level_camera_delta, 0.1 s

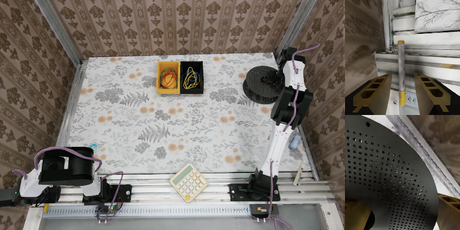R 494 907 653, 14 98 13, 72 0 -69, 93. L -545 932 159, -26 95 20, 97 26 3, 43. Camera 952, -3 87 49, 100 3 0

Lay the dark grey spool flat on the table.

R500496500500500500500 L500500500500500500499
